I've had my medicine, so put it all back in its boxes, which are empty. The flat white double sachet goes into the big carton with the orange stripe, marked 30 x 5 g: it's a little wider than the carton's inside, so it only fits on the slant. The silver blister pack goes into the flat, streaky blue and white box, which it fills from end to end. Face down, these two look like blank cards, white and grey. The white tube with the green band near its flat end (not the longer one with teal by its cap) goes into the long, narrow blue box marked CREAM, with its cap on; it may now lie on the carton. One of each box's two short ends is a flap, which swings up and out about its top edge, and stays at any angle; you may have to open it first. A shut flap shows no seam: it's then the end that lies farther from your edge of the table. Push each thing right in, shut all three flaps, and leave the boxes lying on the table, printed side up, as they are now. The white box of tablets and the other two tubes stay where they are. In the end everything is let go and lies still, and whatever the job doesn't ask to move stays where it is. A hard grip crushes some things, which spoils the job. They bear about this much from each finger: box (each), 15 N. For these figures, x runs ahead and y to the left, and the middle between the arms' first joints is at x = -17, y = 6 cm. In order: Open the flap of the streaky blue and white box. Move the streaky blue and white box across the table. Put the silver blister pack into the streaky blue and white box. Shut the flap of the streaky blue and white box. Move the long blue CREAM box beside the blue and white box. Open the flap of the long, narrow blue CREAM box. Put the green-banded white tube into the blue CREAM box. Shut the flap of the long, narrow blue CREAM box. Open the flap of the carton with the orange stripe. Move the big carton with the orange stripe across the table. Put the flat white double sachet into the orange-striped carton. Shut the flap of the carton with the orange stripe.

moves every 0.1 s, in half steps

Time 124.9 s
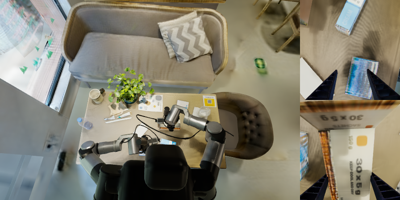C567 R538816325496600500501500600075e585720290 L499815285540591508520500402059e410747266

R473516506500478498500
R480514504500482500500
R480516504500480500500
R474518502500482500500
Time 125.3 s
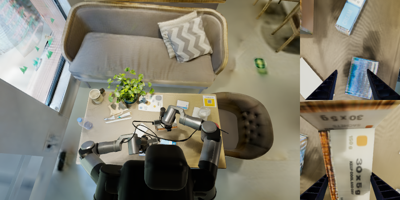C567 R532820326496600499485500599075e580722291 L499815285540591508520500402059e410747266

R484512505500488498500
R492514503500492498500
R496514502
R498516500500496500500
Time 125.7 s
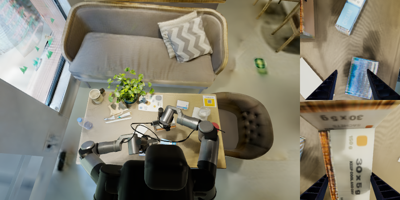C567 R530822326496600499480500598075e577723292 L499815285540591508520500402059e410747266

R498516500
R500516500500496498500
R500510500
R500510498
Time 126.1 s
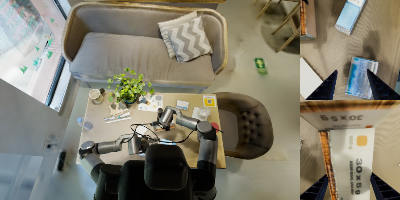C567 R529824327497600500478500598075e576724292 L499815285540591508520500402059e410747266

R502512498
R502510498500500500521
R502504498500500500521
R502502498500500500513
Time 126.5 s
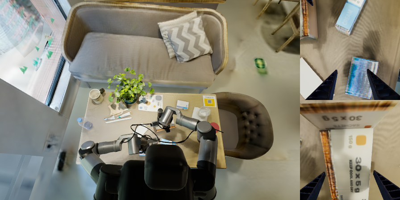C567 R529825327496600500478500597094e575725291 L499815285540591508520500402059e410747266

R504502498
R502504498
hold
hold
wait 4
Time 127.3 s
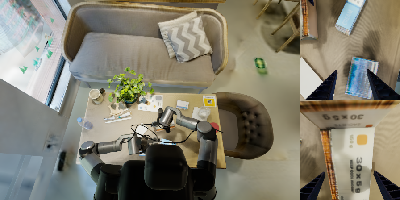C567 R529825326497600500478500598094e576725291 L499815285540591508520500402059e409747265

R500486500 L491506507502494498540
R500472500 L481512514502486496540
R513450509500508502500 L468518521501478492527
R527438514500514504500 L460520529503472490508
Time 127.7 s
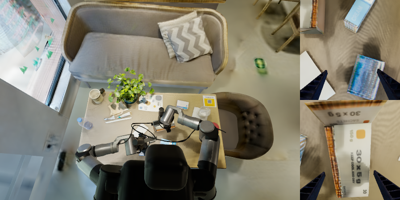C567 R532819327496600499482500598094e579722291 L495817288543589514531500405098e405746260

R523456514500510502500 L468516519502480496500
R531472517500514504500 L473514516500482496500
R548476522500524506500 L468516525503476492500
R550478522502522504500 L466518521502478494500
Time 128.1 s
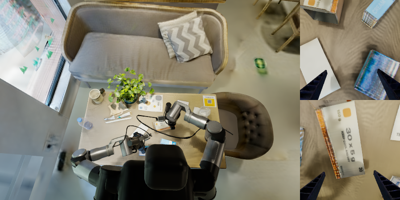C567 R539813330494600499493500600094e585718290 L489820292544587521544500410099e401745254

R547490520502522506500 L468514519502478494500
R556496523499526508500 L464512527504474494500
R551498520500522504500 L468512521502480496500
R545494520502522504500 L468512521504480494500
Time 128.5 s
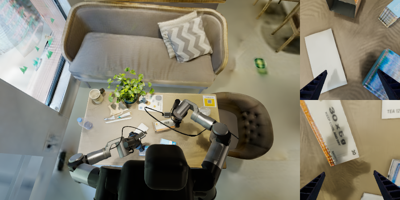C567 R550812334490599501510500599094e592717287 L482823297543584531559500419099e398745247

R545492520502522506500e528506482 L464510525504476494500
R547494520502520504500e523508484 L466512517502480496500
R525496512500512504500 L474514518504484496500
R515496507500508502500 L477518516504484496500
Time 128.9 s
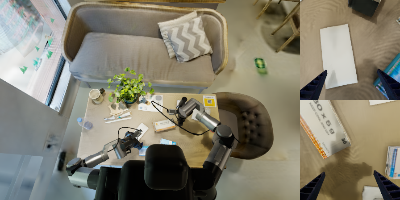C567 R557811337488599503522500598094e596718285 L476825301541582540569500428099e396745241

R513496507500506502500 L479516512502486496500
R510496505500506502500 L483512511502488498500
R507496507 L487510511502490498500
R504496504 L494506505
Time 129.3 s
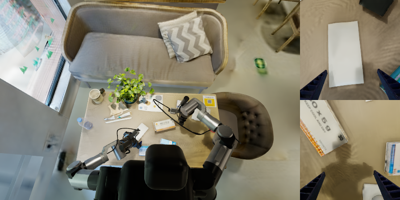C567 R560811338487599503525500597094e597717284 L473828303539581544574500433099e397746237

R500496502 L493506507500496500500
L493506507502494500500
L491506507502494498500
L492508505500494498500
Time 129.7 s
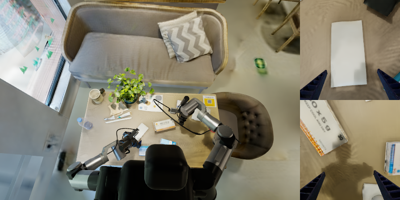C567 R560811338487599503525500597094e597717284 L472829304539580546576500435099e397747236

L489506507
L496504504
hold
hold
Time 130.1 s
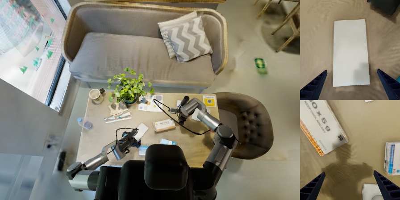C567 R559811338487599503525500597094e597717284 L471830305538580546577500437099e397747236

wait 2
L498508502500498500493
L496514502502500500493
L496512500500500500495
L498510498
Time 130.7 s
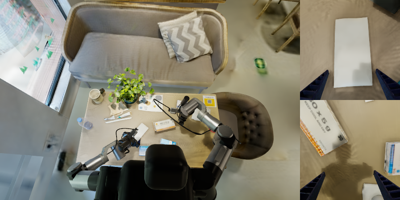C567 R559811338487599503525500597094e597717284 L470832305538580547578500437093e398748235

L500510498
L500512498
L500510498
L502506498
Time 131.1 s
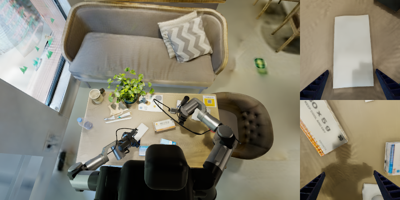C567 R559811338487599503525500597094e597717284 L470833305538580547578500437093e398748235

L502506498
L502506498
L502506498
L502506498
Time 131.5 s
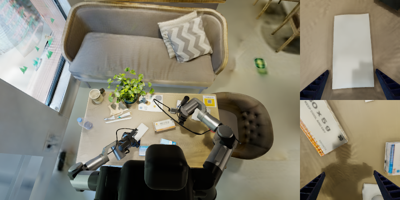C567 R559811338487599503525500597094e597717284 L470835305538580547578500437093e399749235

hold
hold
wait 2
L500502498500500500492
L500502498500500500492
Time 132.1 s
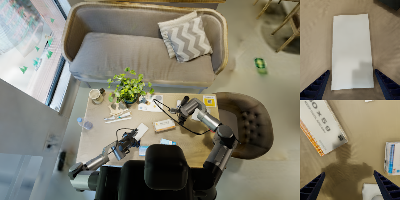C567 R559811338487599503525500597094e597717284 L470835305538580547578500437088e399749235

L498500500500500500484
L498500500500500500484
L498500500500500500484
L498500500500500500484
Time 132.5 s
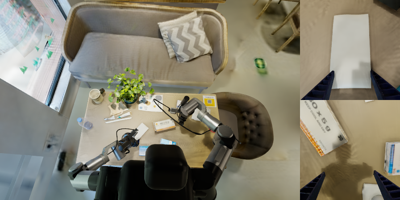C567 R559811338487599503525500597094e597717284 L470835305538580547578500437069e399749235

L498500500500500500484
L500500500500500500484
L500500500500500500492
L500500500500500500492
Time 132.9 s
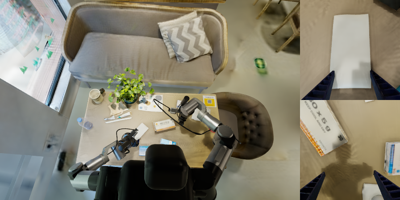C567 R559811338487599503525500597094e597717284 L470835305538580547578500437068e399748235

L500486500500500500492
L500470500
L504458504
L504458504
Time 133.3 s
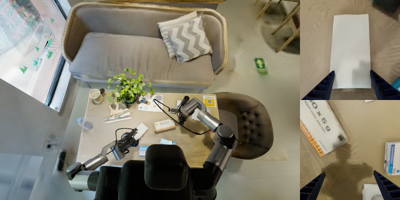C567 R559811338487599503525500597094e597717284 L469830304538580546578500437068e397747235

L504474504
L504488504
L504496502
L504496504
L504496504
L504496504
L502496502
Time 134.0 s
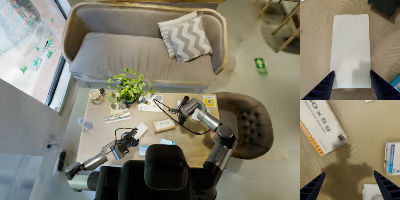C567 R559811338487599503525500597094e597717284 L470828305538580546578500437068e396746235

L502496502
hold
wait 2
L502494502504504504490
L502488502507510511490
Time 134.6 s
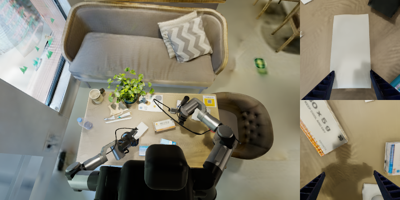C567 R559811338487599503525500597094e597717284 L470827305537580547576503436068e396746236

L508484503515518517490
L510482501518522522490
L512488499520524520490
L512496501522524520490
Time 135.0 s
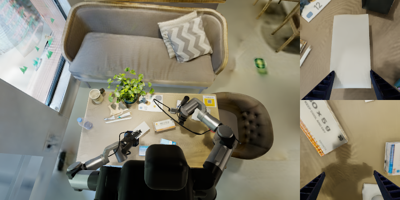C567 R559811338487599503525500597094e597717284 L471823307532578554564524427068e397747236

L510504499520522520490
L510504497521522518490
L508508499523522518490
L508514499523522518490
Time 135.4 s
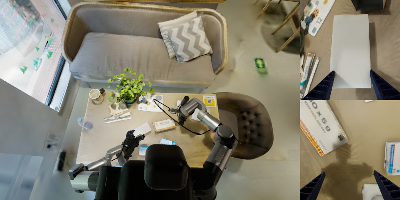C567 R559811338487599503525500597094e597717284 L473823309531572562547546424068e399749233

L514516497515516511490
L518514497507510507490
L518510499506508504490
L512508501506506502490
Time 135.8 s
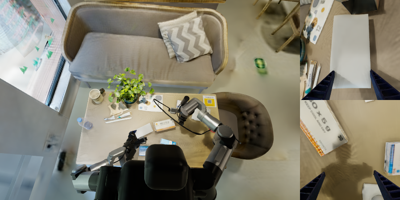C567 R559811338487599503525500597094e597717284 L476825309533568565539553425068e402752232

L510506499
L510506497
L512504499
L512504501
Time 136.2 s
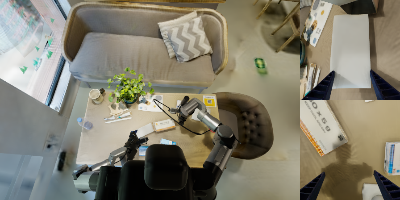C567 R559811338487599503525500597094e597717284 L478825310533568566538554425068e403753232

L512506499
L506506496
L502504496
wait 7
L506500502
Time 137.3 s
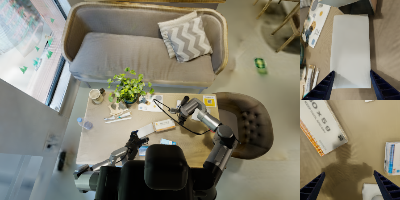C567 R559811338487599503525500597094e597717284 L479826309533568565538554425068e405754233

L514500505
L518502503
L518506501
L512510497
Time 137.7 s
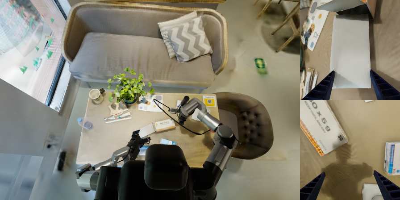C567 R559811338487599503525500597094e597717284 L482827310533568565538554425068e407756234

L506512495
L504510504498510500490
L505506518498520498490
L501500532500524498490
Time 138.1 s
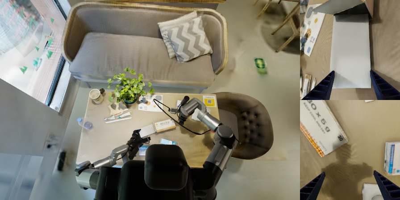C567 R559811338487599503525500597094e597717284 L484829312540568561531553421068e405754238

L503500532500526500490
L516498529502518500490
L526498522502508498490
L543500514
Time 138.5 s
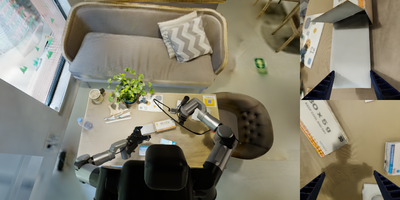C567 R559811338487599503525500597094e597717284 L488828317546568557523553418068e405752247

L547500514
L553498512
L549500512
L531500509
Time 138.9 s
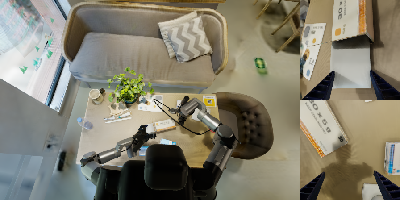C567 R559811338487599503525500597094e597717284 L497828319547568557523553418068e411756251

L526500506
L528502506
L530500506
L522500506
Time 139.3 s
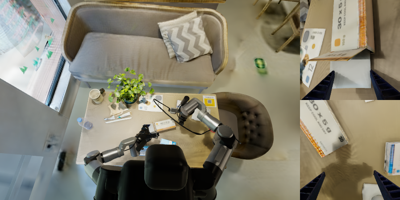C567 R559811338487599503525500597094e597717284 L503828321547567557523553418068e416758253

L518500503
L516500503
L514500503
L512500503
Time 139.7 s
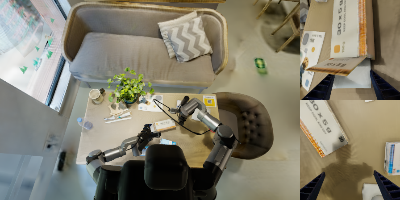C567 R559811338487599503525500597094e597717284 L506828322547568557523553418068e418759254

L512500503
L512500503
L508500501
L504500500
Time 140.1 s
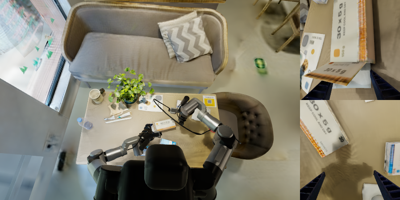C567 R559811338487599503525500597094e597717284 L507828322547568557523553418068e420760254

hold
hold
hold
L500500500500500498514
L500500500500500498509
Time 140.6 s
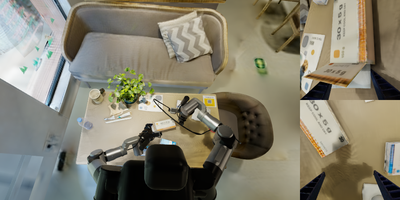C567 R559811338487599503525500597094e597717284 L508828322547567557523553418070e420760255

L498500500500500500506
hold
hold
hold
L488500497
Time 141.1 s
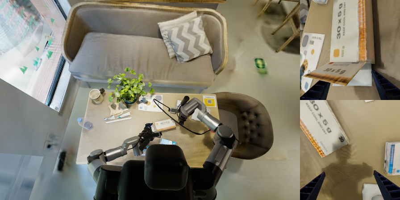C567 R559811338487599503525500597094e597717284 L507829322547567557523553418077e419759254

L474500494
L455500490
L445500487498500498500
L456504494486500495500
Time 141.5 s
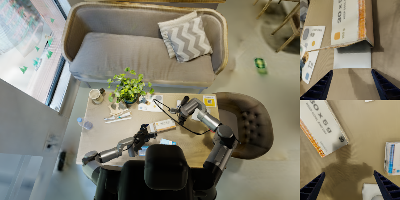C567 R559811338487599503525500597094e597717284 L498829320548568555524550417077e412756253

L474506500476502494500
L487504511472504494460
L489508511471504492460
L491508517471504492460
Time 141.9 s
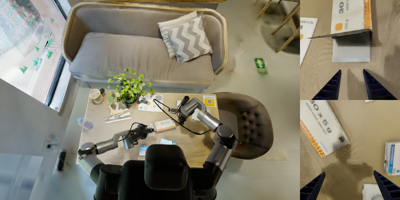C567 R559811338487599503525500597094e597717284 L496831320554575538525529408038e408746265

L489510515468504493460
L487508517470504494468
L487510511474504496486
L485508515484502499500
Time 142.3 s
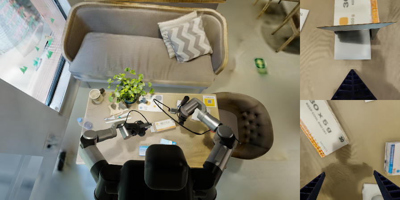C567 R559811338487599503525500597094e597717284 L494832322559578520523507403000e411734279

L489506515488502499500
L493508507486502499500e513504507
L505504508492500499500e512512501
L519500510
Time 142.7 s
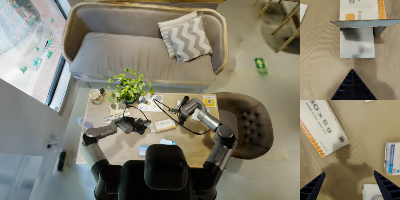C567 R559811338487599503525500597094e597717284 L494833323560579514523500403000e414732282

L535498509
L539500509
L541498509
L537498509
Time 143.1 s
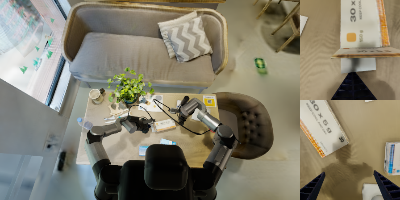C567 R559811338487599503525500597094e597717284 L502832325560579514523500403000e420733285

L524500506
L518502503
L520502506
L522500504
